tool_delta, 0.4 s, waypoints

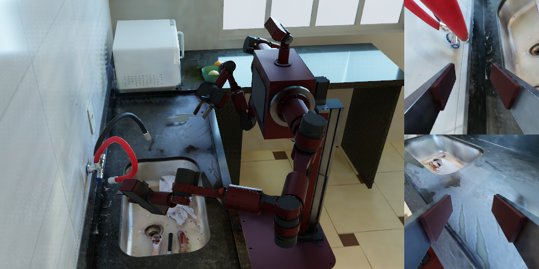R -9 1094 1775, -52 62 -59, -75 0 66, 52. L -260 996 1085, -69 45 57, 61 78 12, 47. Camera 1351, 0 56 83, 100 0 0

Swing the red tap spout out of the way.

R502500501500500500499 L549447503534500524499
